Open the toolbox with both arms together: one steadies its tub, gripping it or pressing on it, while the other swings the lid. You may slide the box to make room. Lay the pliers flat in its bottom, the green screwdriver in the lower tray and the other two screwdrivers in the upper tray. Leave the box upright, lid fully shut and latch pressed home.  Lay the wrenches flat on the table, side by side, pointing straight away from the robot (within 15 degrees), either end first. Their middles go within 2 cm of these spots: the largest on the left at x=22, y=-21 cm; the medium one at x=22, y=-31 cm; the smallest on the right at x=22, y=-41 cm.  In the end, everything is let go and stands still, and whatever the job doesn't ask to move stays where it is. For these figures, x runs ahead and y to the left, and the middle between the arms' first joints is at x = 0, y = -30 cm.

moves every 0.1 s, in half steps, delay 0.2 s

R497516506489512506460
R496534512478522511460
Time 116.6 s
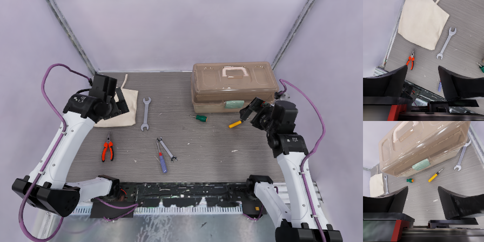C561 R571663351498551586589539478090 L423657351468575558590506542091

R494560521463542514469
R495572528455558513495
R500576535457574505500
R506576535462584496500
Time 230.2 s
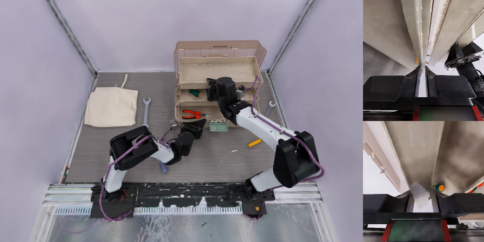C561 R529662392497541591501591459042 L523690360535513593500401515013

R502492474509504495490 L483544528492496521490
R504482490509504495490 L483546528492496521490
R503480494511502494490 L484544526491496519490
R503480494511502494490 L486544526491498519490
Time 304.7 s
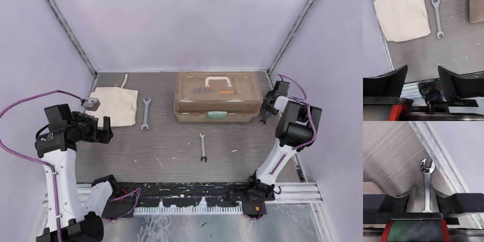C561 R619715392534578552582502443043 L414665332511575565599500483090

R498524489495498505460
R496524487493498505460
R494526487493498505470
R494526487493498505486
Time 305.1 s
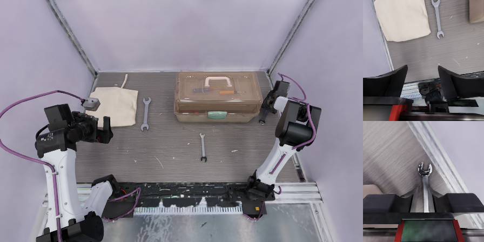C561 R620715393535576554582503443023 L414665332511575565599500483090

R496526485493498505486
R498526486493498505486
R496526485493498505490
R496526485493498505490
R496526485493498505490
R496526485493498505490
R496526485493498505490
R494526485493498505490
R494526487493498505490
R494526487493498507490
R494526487493498507490
R494526487493498505490
R494526487493498505490
R494526487493498505490
R494526485493498505490
R494526485493498505490
R487478478499498504490
R483432469506498503490
R474406439506498503490
R468382414506498503490
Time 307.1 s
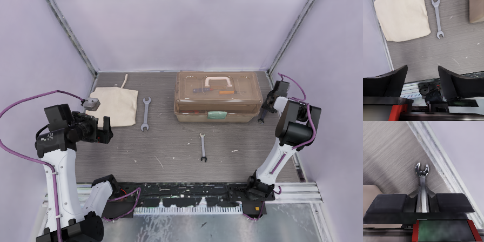C561 R620715393535576555583503444015 L414665332511575565599500483090

R453362401510498502490
R439358393512496502490
R413388388506496503490
R391420387497496504490
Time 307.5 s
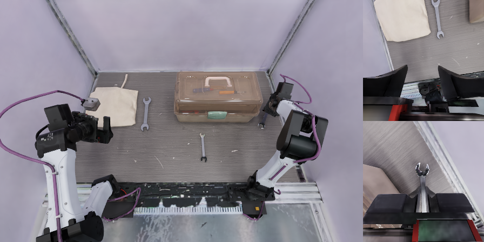C561 R614703380532577555583504445015 L414665332511575565599500483090

R362458400493492507490
R349482404489490508490
R351492409489492508490
R346490414491490507490
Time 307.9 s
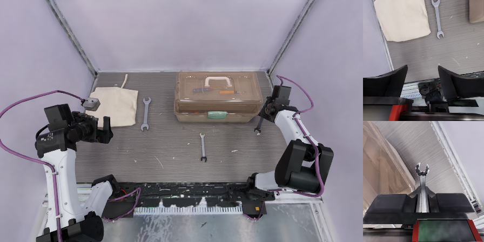C561 R597691366529577557586506449015 L414665332511575565599500483090

R328486421495484507490
R326484425499480508490
R328480437503482507490
R334480447505486505490
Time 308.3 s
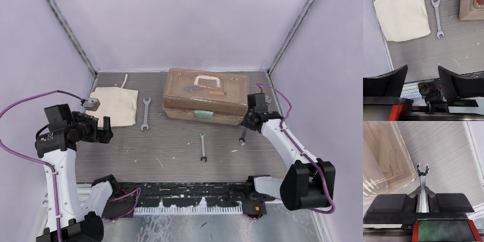C561 R573692353524581553589503455015 L414665332511575565599500483090

R336484461511488506490
R340488474513490504490
R346496485516490503490
R344500497518488503490
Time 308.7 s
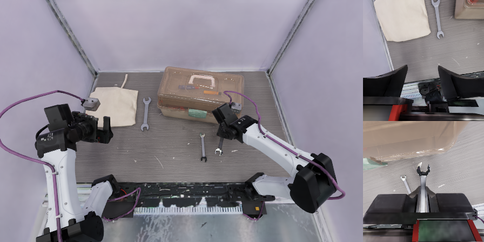C561 R543693343512583554596504473015 L414665332511575565599500483090

R342502502520484503490
R336502510521480506490
R350500512519478505490
R367502511518476503490
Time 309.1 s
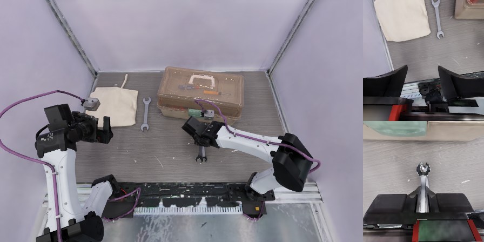C561 R518700337506583555599502487015 L414665332511575565599500483090

R412508520516484503490
R447518526514490500490
R485518532512498498490
R503516533511500498490
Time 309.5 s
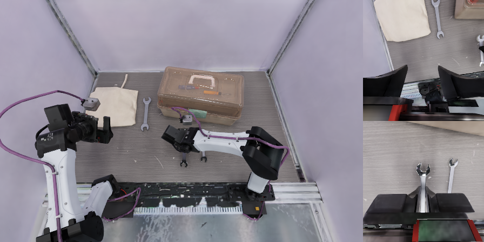C561 R499708336499582557600502500015 L414665332511575565599500483090

R509510530511502498490
R514508529511502496490
R516508527509502495490
R516508527509502495490
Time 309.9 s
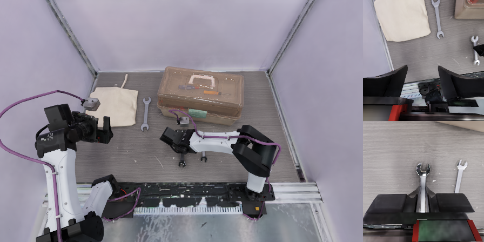C561 R497713337498582557600502502015 L414665332511575565599500483090

R519504521507502495490
R519502517505502493490
R520500511505502493490
R521498509503502492490
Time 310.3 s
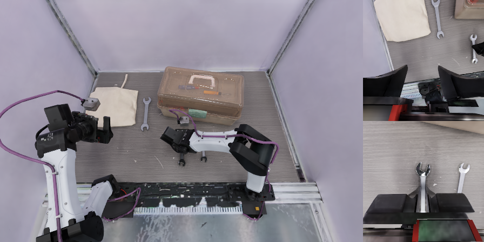C561 R496714339497581559600503501015 L414665332511575565599500483090

R521498509503502492490
R521498508503502492490
R521498508503502492490
R521498508503502492490
R521498508503502492490
R521498508503502492490
R519498507503502492490
R517498507501502494490
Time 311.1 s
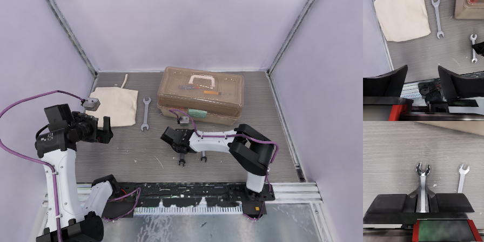C561 R496715340497580560600502501015 L414665332511575565599500483090

R512496504
R510496502
R508496499
R506496499
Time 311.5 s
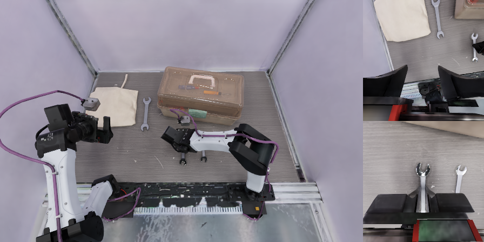C561 R498715341499580560600501500015 L414665332511575565599500483090

R506496499
R506496499
R506496499
R506496499
R506496499
R506496499
R504496499
R502496500
hold
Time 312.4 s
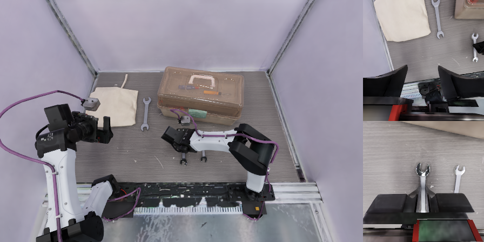C561 R499715341500580560600500500015 L414665332511575565599500483090

hold
hold
R500496500500500500514 L515514523492498497460
R500496500500500500514 L527530545485496493460
R500468486500500500513 L544550580475492490472
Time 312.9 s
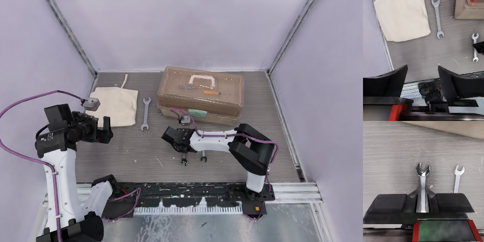C561 R499715341500580560600499500015 L414665332511575565599500483084

R496436475 L548564605471484491500
R514408466498500502500 L549566623470476495500
R528384466495502505500 L549556634476472500500
R570382471489502508500 L550544642483472505500
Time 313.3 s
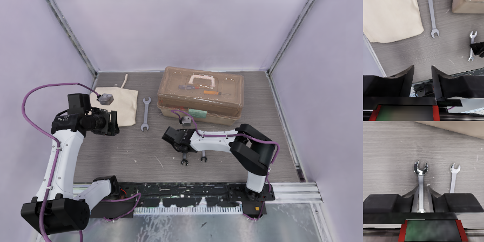C561 R502714339504581558600495500027 L423676342517586549598491481051

R607394475481504507500 L551542646485472508500
R640412474476500508500 L554550643482474509500
R663432470473496506500 L555556637480474513500
R663442460475488506500 L551554624481476515500
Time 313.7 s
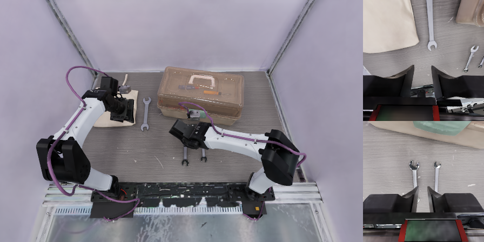C561 R512696337503582557600498498027 L433688361514593533599489489051

R653442458480482511500 L547552607481478517500
R646442461490478513500 L534540575483482517500
R642444460496474512500 L522530552483484517500
R638442464505470507540 L503512517488488514500
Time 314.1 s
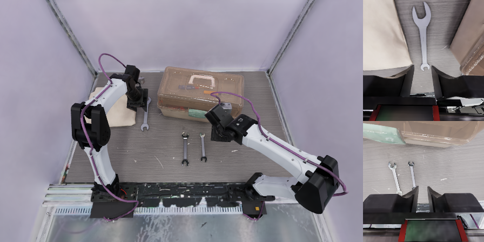C561 R541684335502586551600502493027 L444699383507597525600493497051

R631442469512466504540 L492498499490490513500
R622444473518462499540 L484490485492492509500
R612440484525460496524 L486488488495494507500
R578440496529456495520 L489488492497494508500
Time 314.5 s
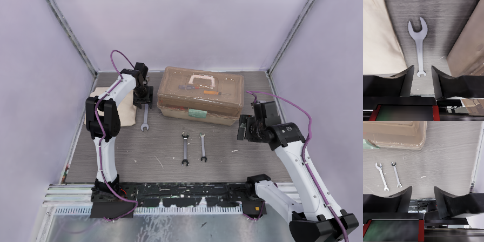C561 R570674330502584554599504490068 L447704389503598520600497501051

R551438510531456495509 L489490494497496508500
R509452520527456496500 L488488496499496506500
R488462524522462500500 L488490496499496506500
R477470527518470501500 L488490496499496506500
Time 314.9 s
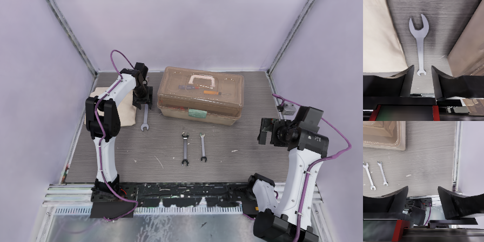C561 R588669326503581559600500494089 L447703388502598519600498502051

R478472525518478503500 L490490496499496506500
R482472525515484505500 L490490496499496506500
R484472524515488505500 L490490496499496506500
R484474524515488505500 L490490496499496506500
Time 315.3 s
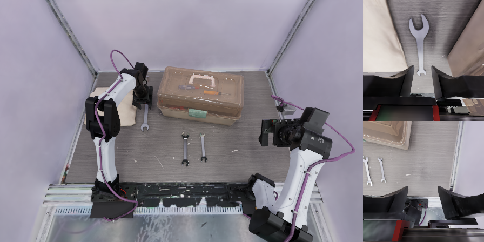C561 R588669326499580561600499504089 L447703388502598519600498502051

R484472524515490505500 L488490496499496506500
R484472524515490505500 L490490496499498506500
R484474524515490507500 L492492499
R486472524515490505500 L494492499
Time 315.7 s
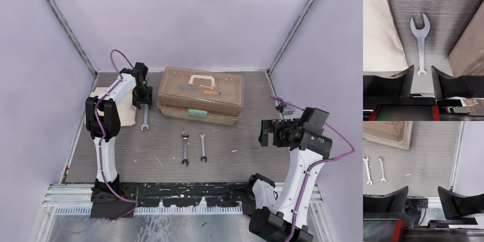C561 R588669326498579561600499505089 L446703388501598519600499503051

R486474524515490505500 L496494499
R486474524513490504500 L496494499
R486474524513490504500 L496494499
R486474524513490504500 L496496499
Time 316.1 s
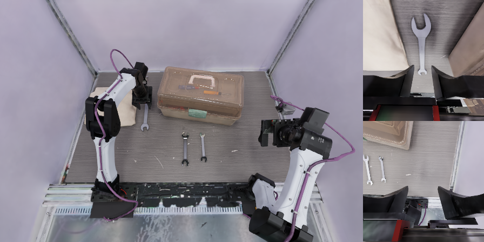C561 R588669326498579561600499505089 L446703388500598519600499503051

R486472524515492505500 L496496499
R486472524515492505500 L496496499
R488474522513492504500 L498496500
R489478520512494504500 L496496499
R491478521512494504500 L498496500
R491480519512494504500 L498496500
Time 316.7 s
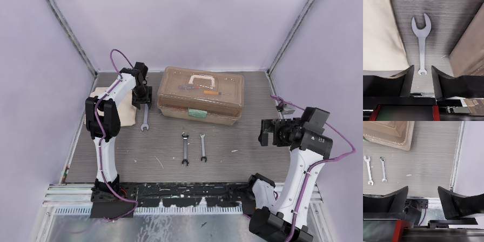C561 R587668326497579562600499506089 L446703388500598519600500503051

R491480519512494504500 L498496500
R489480518512494504500 L498496500
R489480518512494504500 L498496500
R489480518512494504500
R491480519512494504500
R491480519512494504500
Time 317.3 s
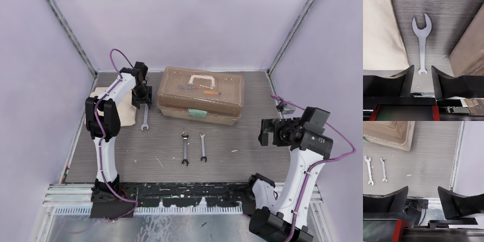C561 R587667327497578562600499506089 L446702388499598519600500503051

R491480519512494504500
R491480519512494502500
R491480519512494502500
R493482517510494502500 L497536495500498500500
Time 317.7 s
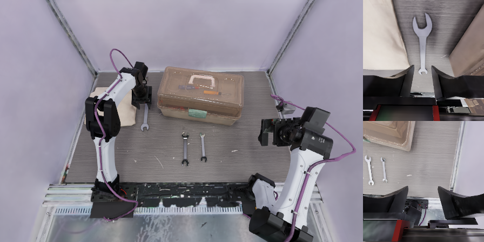C561 R587667327496578562600500506089 L446702388499598519600501503051

R493484515510496502500 L491570492498496500500
R495484515510496502500 L489584490
R495486515510496502500 L489578494
R495486515508496501500 L495560507
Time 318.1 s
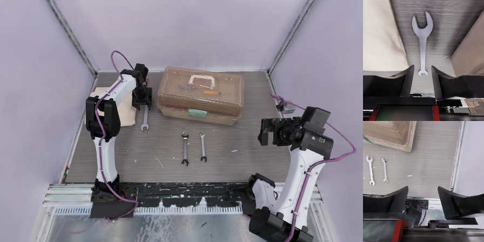C561 R587667327496578563600500507089 L445706386499598517600501503051

R495486515508496501500 L496554512
R495486515508496501500 L495554507
R496486513508496501500 L491556503
R496486513508496501500 L490554500
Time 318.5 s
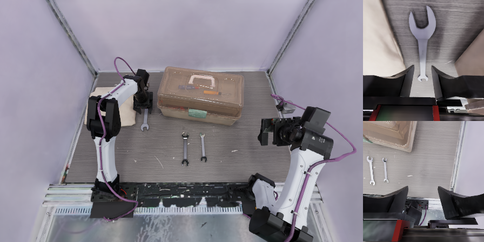C561 R587667327495577563600500507089 L445713386499598518600501503051

R496486513510496502500 L490552498
R496486513510496502500 L490542498
R496486513508496501500 L490540498
R496488513508496501500 L490542498500496500460
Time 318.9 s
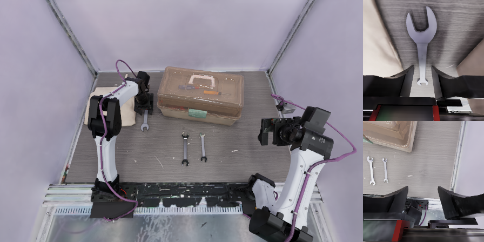C561 R587666327495577563600500507089 L446716387499598518600501503051

R496488513508496501500 L490542498500496500460
R496488513508496499500 L488542496498498502462
R496488513508496499500 L485542491495498503482
R498488514508496501500 L487542492495498503482
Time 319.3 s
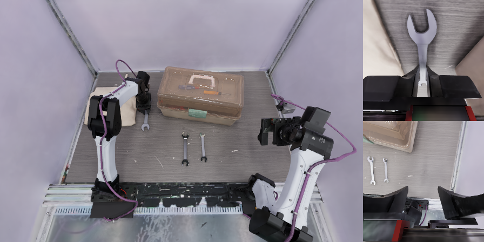C561 R586666327495577563600501507089 L446716388500598520600500503019

R498488514508498501500 L487544492495498503482
R498490514508498501500 L487544492
R496488513508496499500 L485544491
R498488514508498501500 L487544492
R498490514506498501500 L487544492
R500490514506498501500 L487544492
R498488514508498501500 L485544491
R498488512508498499500 L487544492
R498488512508498499500 L487544492
R498488514508498501500 L487544492
R500490514506498501500 L487544492
R498490514508498501500 L487544492
R498488514508498499500 L487542492
R498488514508498499500 L487544492
R498490514506498501500 L487544492
R500490514506498501500 L487544492
R500490514508498501500 L487544492
R498488512508498499500 L487544492
R498488514508498499500 L487544492
R498488514508496501500 L487544492
R500490514506498501500 L487544492
R498490514508498501500 L487544492
R496488513508496499500 L487544492
R498488514508498499500 L487544492
R498490514508498501500 L487544492
R500490514506498501500 L487544492
R500490514506498501500 L487480492502496500490
R498490514508498501500 L489418494506496499490
R498488512508498499500 L494412450504498501490
R498488512508498499500 L500408411504500501490
R498490514508498501500 L503416371506502499490
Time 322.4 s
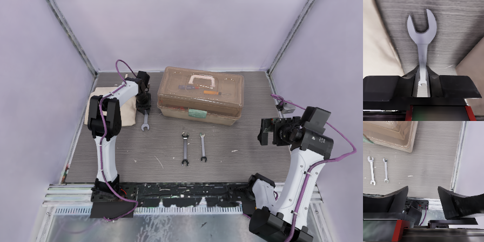C561 R586666327495577563600501508089 L446715387499598518600500504019

R500490514506498501500 L505436343504504499490
R500490514506498501500 L511458336
R498490514508498501500 L509470343507502497490
R498488512508498499500 L523478350504500499490
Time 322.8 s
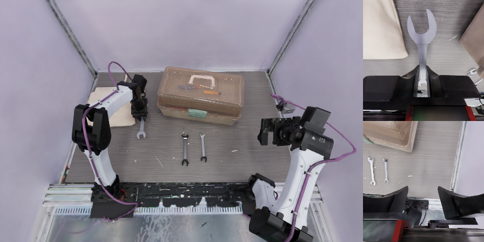C561 R586666327495577563600501508089 L445704366499598517600501502019

R498488512508498499500 L537484350502500500490
R498490514506498501500 L589498399507498497490
R500490514506498501500 L630512438507496495490
R500490514506498501500 L638528476505490495490
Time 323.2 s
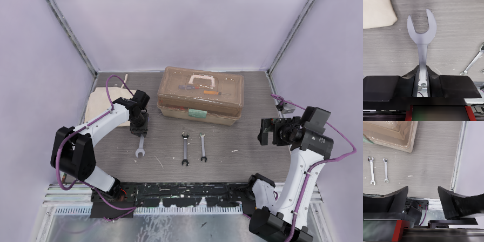C561 R586666327495577563600501508089 L450699342499598519600501498019

R498488512508498499500 L630534497505486495490
R498486512508498499500 L584548508507484497490
R498488512508498499500 L543558509506484499490
R500490514506498501500 L513552510506488499490
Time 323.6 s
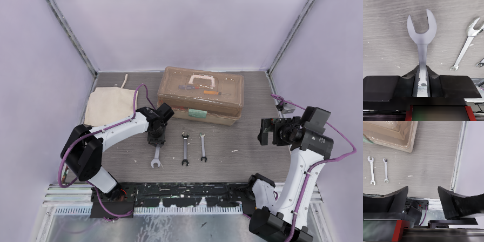C561 R586666327495577563600501508089 L470704333499599516600502494019

R500490514506498501500 L498546510504492501490
R498490514508498501500 L495538505
R498488512508498499500 L497532508
R498486512508498499500 L495532507504498499490
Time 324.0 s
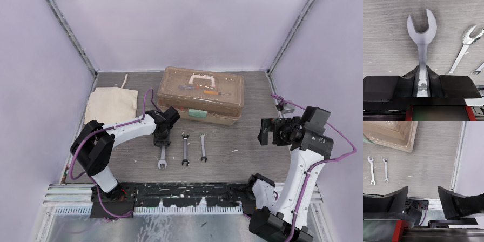C561 R586666327495577563600501508089 L474710334498598518600502499019

R498490514508498501500 L495532505
R500490514506498501500 L493528503
R498490514508498501500 L493522503
R498490514508498501500 L491516503
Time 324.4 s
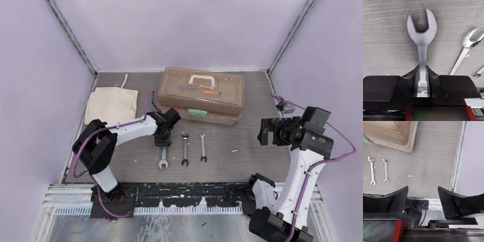C561 R586666327495577563600501508089 L475713335499598519600501499019

R498488512508498499500 L490514500
R498488514508498501500 L488514498
R498490514506498501500 L488514498
R500490514506498501500 L488514498
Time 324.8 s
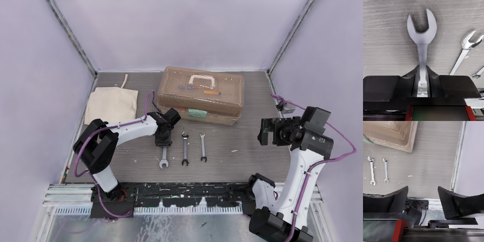C561 R586666327495577563600501508089 L475713335500598519600501499019

R498488514508498501500 L488514498
R498488512508498499500 L488514498
R498488512508498499500 L488514498
R498488514508498501500 L490512498
R500490514506498501500 L493506503
R500490514506498501500 L497502506
R498488514508498501500 L499500504
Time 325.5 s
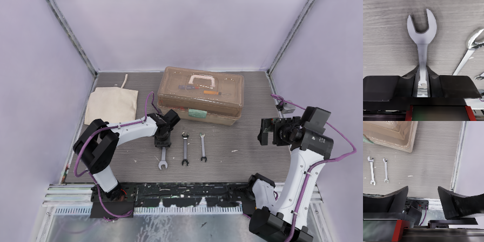C561 R586666327495577563600501508089 L474715334498598519600502499019

R498488512508498499500
R498488512508498499500
R498488514508498501500
R500490514506498501500
R500490514506498501500
R498488514508498501500
R498488512508498499500
R498488512508498499500
R498488514508498501500
R500490514506498501500
R498490514506498501500
R498488514508498499500 L500500500500500498520
R498486512508498499500 L500500500500500498520
R498488512508498499500 L500500500500500500519
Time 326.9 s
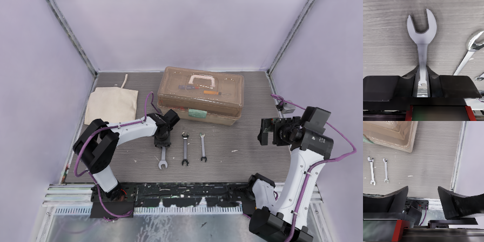C561 R586666327495577563600501508089 L474715335499598519600502500019

R500490514506498501500
R500490514506498501500
R500490514506498501500
R498488512508498499500
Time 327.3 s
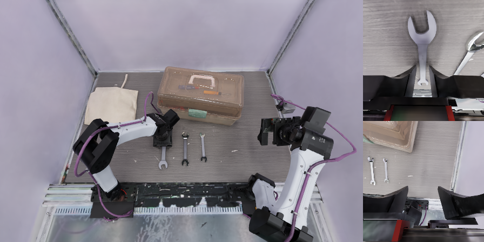C561 R586666327495577563600501508089 L474716335499598520600501500038

R498486512508498499500
R498488512508498499500
R500490512508498501500 L501470494
R498490512508498501500 L500440490
R498490514506498501500 L494410487498500498500
R498490514506498499500 L491384490503500494500
R500490512506498499500 L453382490506502487500
R500488512508498499500 L415394484505506481500
R500490512506498499500 L375404482509510479500
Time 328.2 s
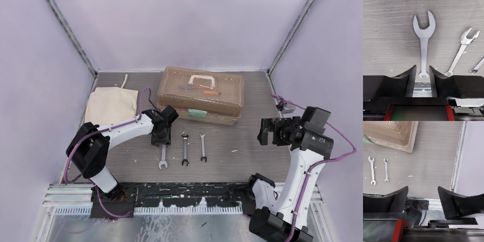C561 R586666327494577564600501508089 L473705335500598521600500501038

R500490512506498499500 L360418475513516480500
R500490512506498499500 L363424469518524487500
R500490512506498499500 L371428473524530490500
R500490512506498499500 L374428475531534499500
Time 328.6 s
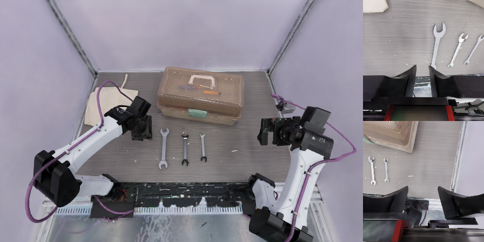C561 R586666327494577564600501508089 L453688336510594533599488505038

R500490512506498499500 L376432476536536504500
R500490510506498499500 L386436477536536514540
R498490510506498499500 L395438483538536518540
R498490510506498501500 L425448490531536519540
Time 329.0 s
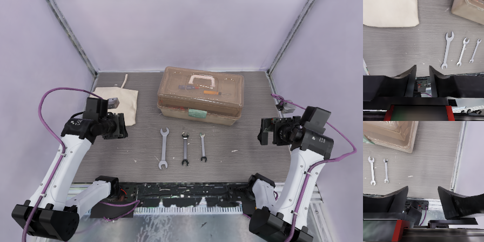C561 R586666327494577564600501508089 L429674334510585551599487501044

R498492510 L445450499527536519515
R498492510 L483460507520536511509
R498492510506498499500 L502466512515530507500
R498492510 L514474512512524502500
